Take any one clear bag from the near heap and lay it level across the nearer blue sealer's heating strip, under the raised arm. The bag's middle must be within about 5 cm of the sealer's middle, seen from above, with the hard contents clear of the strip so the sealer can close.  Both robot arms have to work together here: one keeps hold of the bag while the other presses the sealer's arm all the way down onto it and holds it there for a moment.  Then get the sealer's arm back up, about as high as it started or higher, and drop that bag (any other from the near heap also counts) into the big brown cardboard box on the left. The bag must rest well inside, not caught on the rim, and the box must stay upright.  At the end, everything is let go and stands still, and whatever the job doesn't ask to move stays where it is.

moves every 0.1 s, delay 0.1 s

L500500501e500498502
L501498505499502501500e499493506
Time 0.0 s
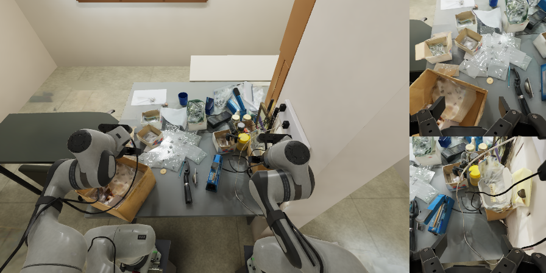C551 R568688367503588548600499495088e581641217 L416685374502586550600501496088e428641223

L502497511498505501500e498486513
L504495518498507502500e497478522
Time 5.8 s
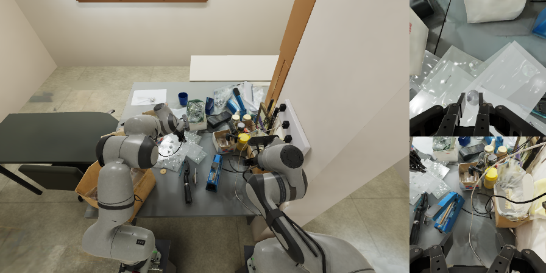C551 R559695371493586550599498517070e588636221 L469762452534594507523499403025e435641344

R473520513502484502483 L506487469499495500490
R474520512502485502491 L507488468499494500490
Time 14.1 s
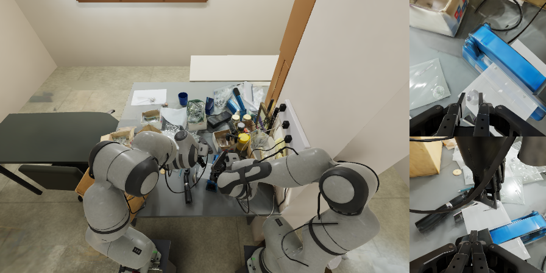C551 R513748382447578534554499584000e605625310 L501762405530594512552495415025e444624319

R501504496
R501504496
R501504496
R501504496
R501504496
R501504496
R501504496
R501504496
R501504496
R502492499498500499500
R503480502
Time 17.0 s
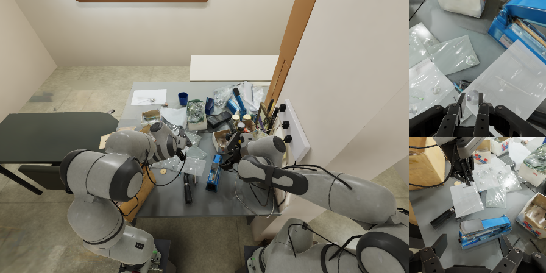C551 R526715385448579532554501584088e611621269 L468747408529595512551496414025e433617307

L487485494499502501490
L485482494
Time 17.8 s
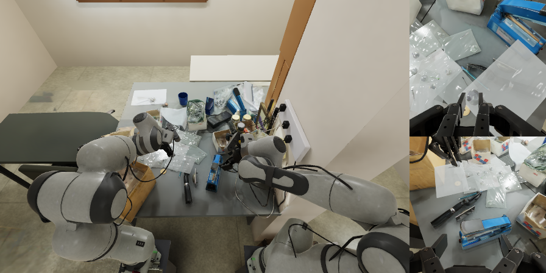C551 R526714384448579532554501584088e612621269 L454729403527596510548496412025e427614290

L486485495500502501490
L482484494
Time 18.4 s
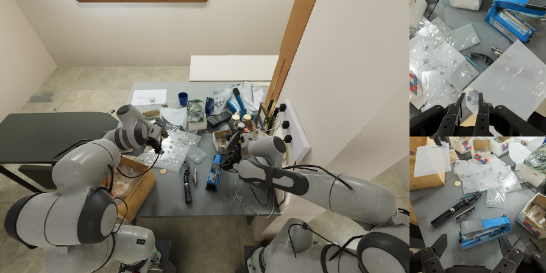C551 R526714384448579532554501584088e612621269 L441718399526596509544497410025e425614279

Re495498498 L468491489500503501490
L468495488500503502490
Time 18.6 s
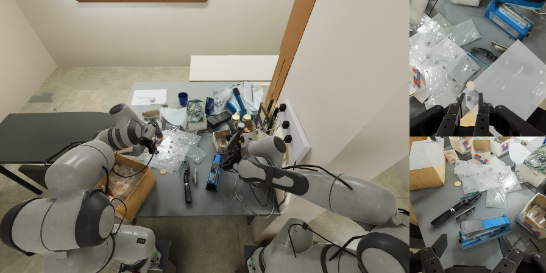C551 R526714384448579532554501584088e611621269 L434716397525596509542497409025e424614277

L469498488500503502490
L468500488500503502490
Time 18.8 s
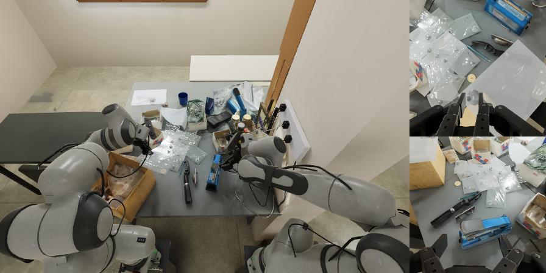C551 R526715384448579532554501584088e611621268 L427716394523597508541498409025e424614274

L468500489
L468500489500503501490
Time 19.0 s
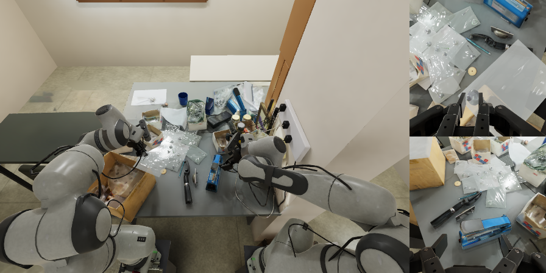C551 R526714384448579532554501584088e611620268 L420716392523597508540498408025e423614273

L468500489500503501490
L468500489500503502490
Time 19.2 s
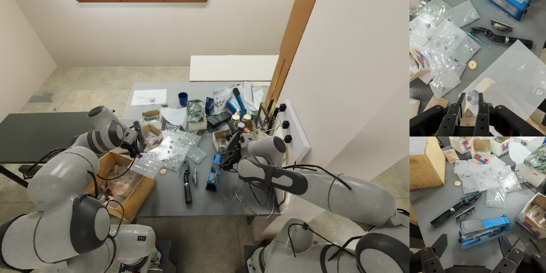C551 R526714384448579532554501584088e611620269 L413716389522597507538498407025e423614272

L467500489500503502490
L468499489500503501490
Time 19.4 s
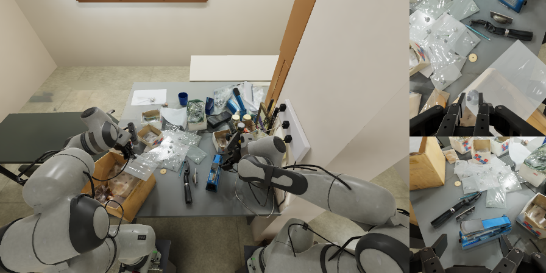C551 R526714384448579532554501584088e611620269 L406716387520598506536499407025e423615271

L468499489500503501490
L468499489500503501490
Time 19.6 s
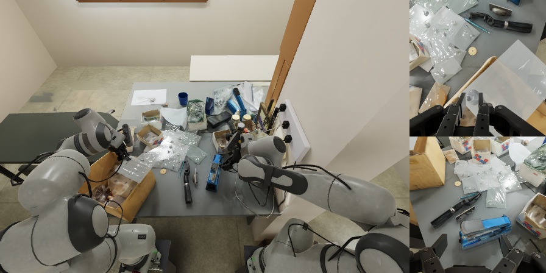C551 R526714384448579532554501584088e610620269 L399716384520598506534499406025e422615270

L468500489500503502490
L468500489500503502490
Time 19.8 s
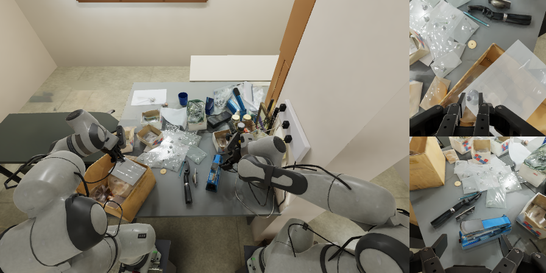C551 R526714384448579532554501584088e610620269 L392716382519598506532499405025e422615270

L467501490500503502490
L470508491500503501490
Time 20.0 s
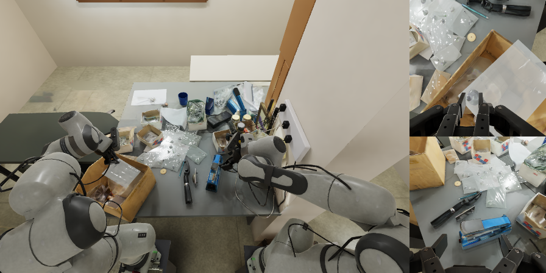C551 R526714384448579532554501584088e610620268 L385716379517598505531500405025e421615270

L472516492500503501490
L480526495
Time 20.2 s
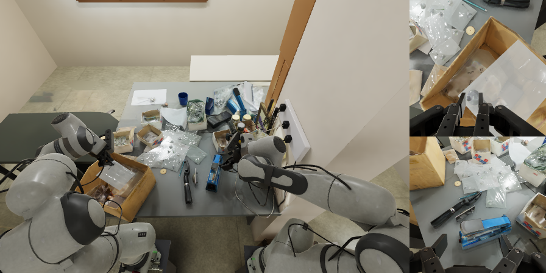C551 R526714384448579532554501584088e610620268 L379719377517598505529500404025e421615272

L487531498
L494535501
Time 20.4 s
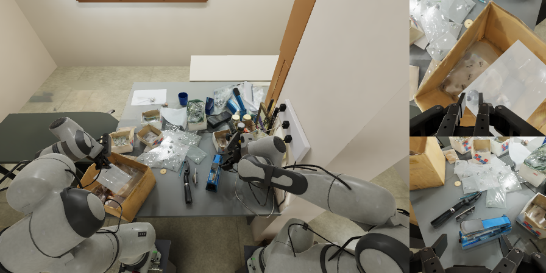C551 R526714384448579532554501584088e610620268 L377725376516599504528499404025e420614275

L498534502
L500520503
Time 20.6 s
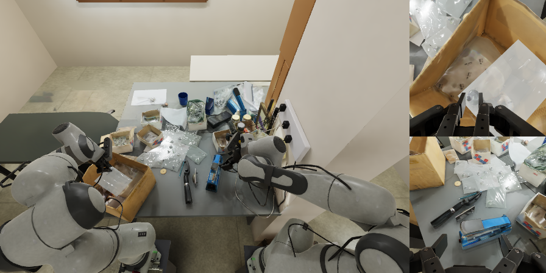C551 R526714384448579532554501584088e610620268 L376733376516599504528499404025e419614278

L501516503
L500516502
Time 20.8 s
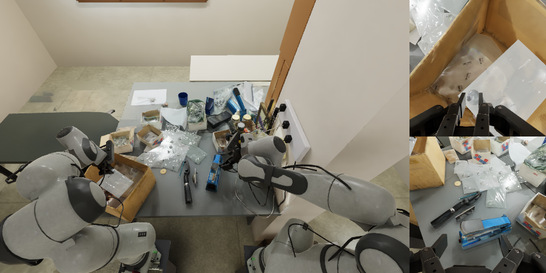C551 R526714384448579532554501584088e610620268 L376735376516599505528500404025e419614281

L500522502
L500516503
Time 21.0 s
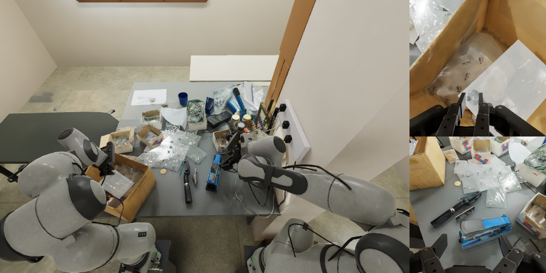C551 R526714384448579532554501584088e610620268 L376740376516599504528499404025e418614283

L500510503
L500508502
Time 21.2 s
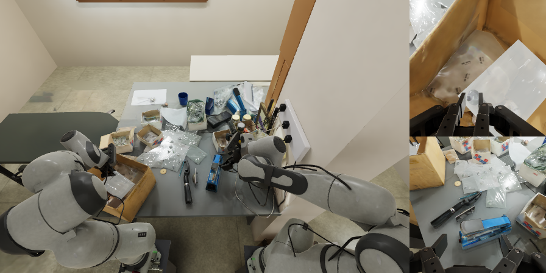C551 R526714384448579532554501584088e610620268 L376742376516599504528500404025e418614285

L500510502
L500508503
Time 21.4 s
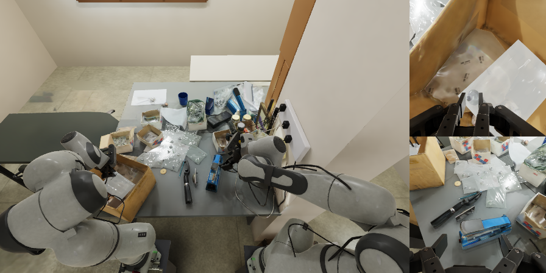C551 R526714384448579532554501584088e610620268 L376744376516599504528500404025e418614286

L500508502
L500508502
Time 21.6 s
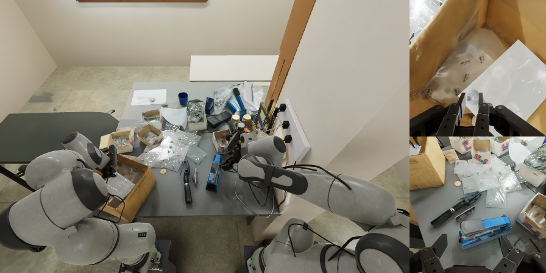C551 R526714384448579532554501584088e610620268 L376745376517599504528500404025e417614287

L500508502
L500504502
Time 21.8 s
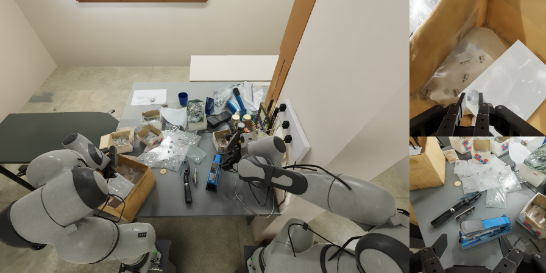C551 R526714384448579532554501584088e610620268 L376747376517599504528500404025e417614288

L500501502
hold
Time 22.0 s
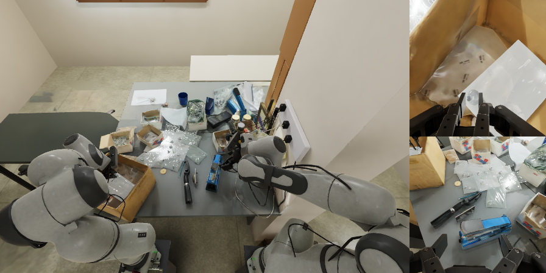C551 R526714384448579532554501584088e610620268 L376747376517599504528500404025e417614288

hold
hold
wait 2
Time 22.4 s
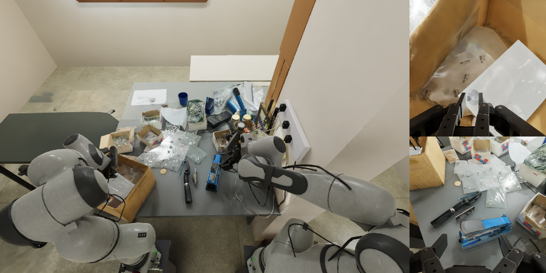C551 R526714384448579532554501584088e610620268 L376747377517598505528500404025e417614288

hold
hold
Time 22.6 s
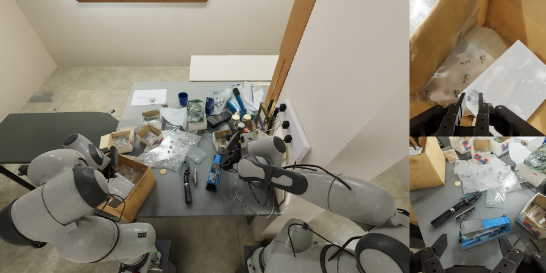C551 R526714384448579532554501584088e610620268 L376747377517598505528500404025e417614288

L500500500500501500528
L500500500500501500528
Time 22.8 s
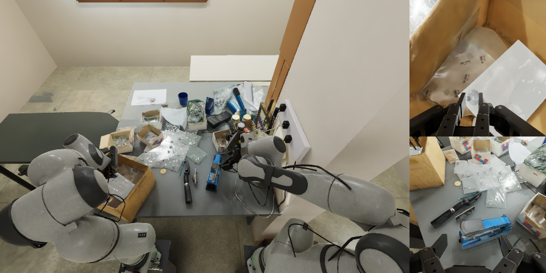C551 R526714384448579532554501584088e610620268 L376747377517598505528500404025e417614288

L499498500500500500528
L500497500500500500520
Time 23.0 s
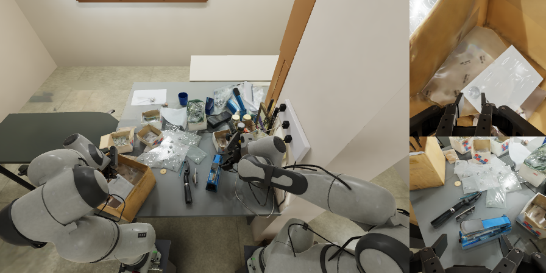C551 R526714384448579532554501584088e610620268 L376747377517598505528500404041e417614288

L500488499500500500511
L501481499
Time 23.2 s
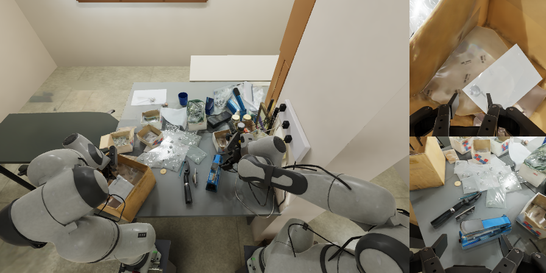C551 R526714384448579532554501584088e610620268 L376744377517598506528501404053e417614286

L500467498
L500460498
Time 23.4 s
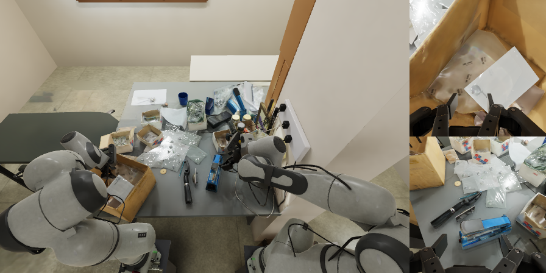C551 R526714384448579532554501584088e610620268 L376739377517598506528501404052e418614283

L500453498499500501512
L500453497499500501512
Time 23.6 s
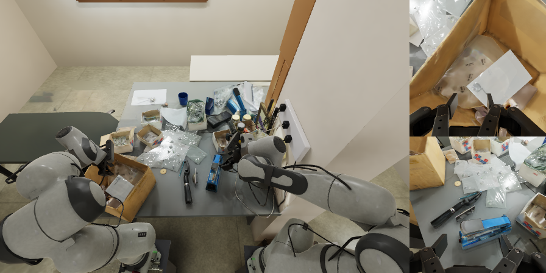C551 R526714384448579532554501584088e610620268 L376729377517598506528501404054e419614277

L499456497499500501527
L499458497499500500518
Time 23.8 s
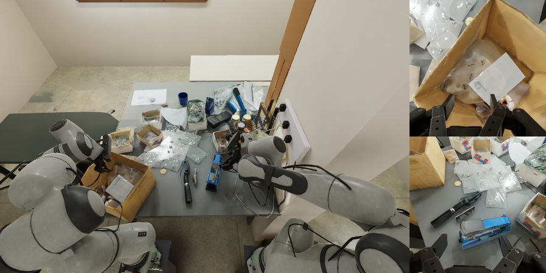C551 R526714384448579532554501584088e610620268 L376720377517598506528501404065e420615273

L499467498499500500524
L500475498499500501516
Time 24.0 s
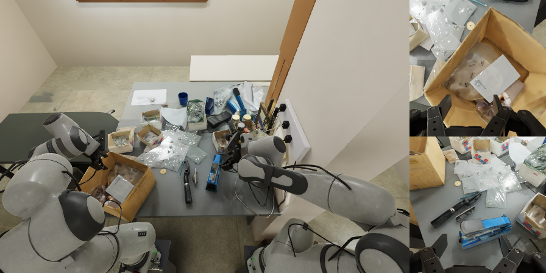C551 R526714384448579532554501584088e610620268 L376712377517598506528501404080e421615271

L500490498499500501508
L500497498
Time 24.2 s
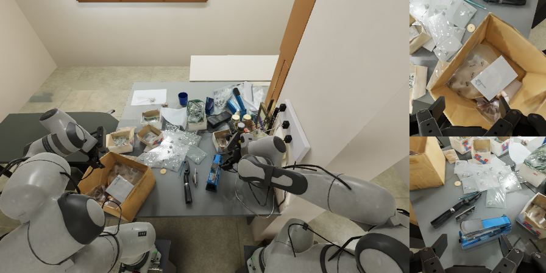C551 R526714384448579532554501584088e610620268 L376709377517598506527501404089e421615270

L498501498
L499501498
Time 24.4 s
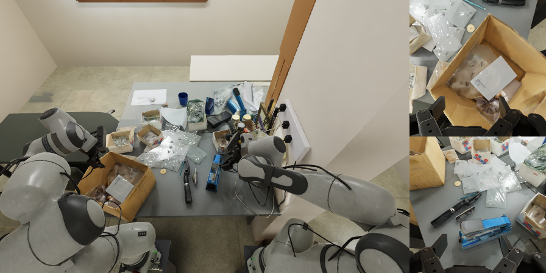C551 R526714384448579532554501584088e610620268 L376710377517598505528500404089e421615270

hold
hold
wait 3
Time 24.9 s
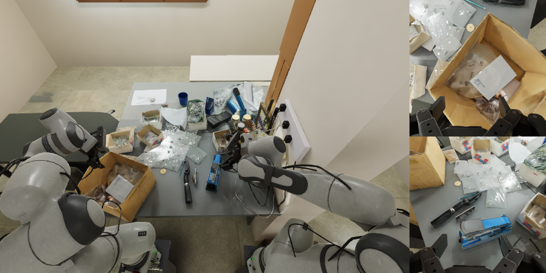C551 R526714384448579532554501584088e610620268 L376709377517599505528500404089e421615270

hold
hold
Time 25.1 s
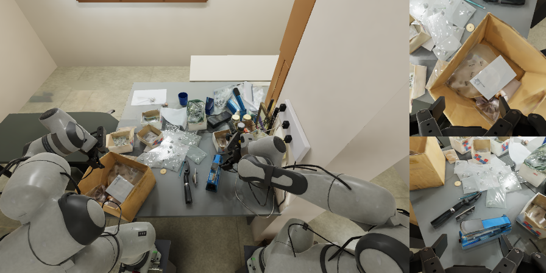C551 R526714384448579532554501584088e610620268 L376709377516599505528500404089e422615270

hold
hold
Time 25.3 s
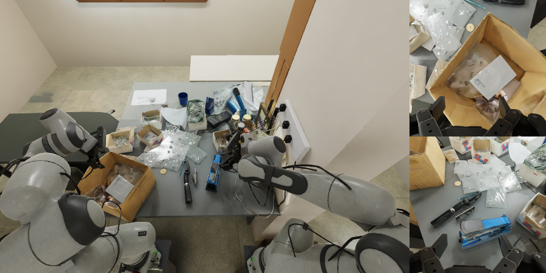C551 R526714384448579532554501584088e610620268 L376709377516599505528500404089e422615269

hold
hold
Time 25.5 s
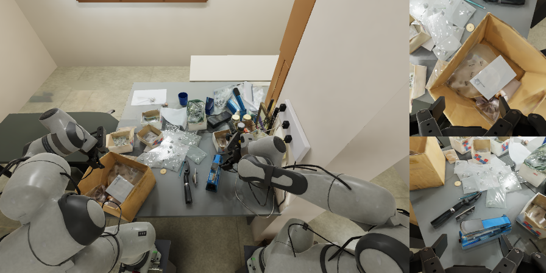C551 R526714384448579532554501584088e610620268 L376710377516599505528500404089e422615269

hold
hold
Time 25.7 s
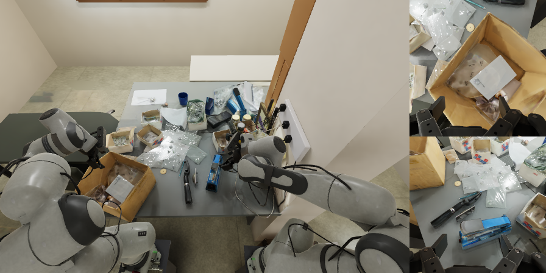C551 R526714384448579532554501584088e610620268 L376710377516599505528500404089e422615269

hold
hold
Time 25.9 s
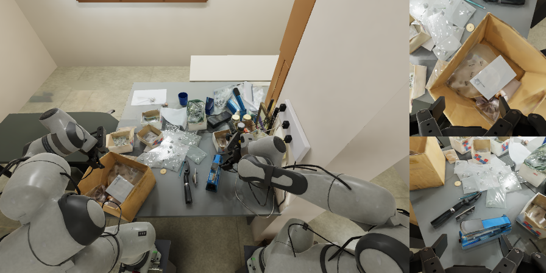C551 R526714384448579532554501584088e610620268 L376709377516599505528500404089e422615269

done
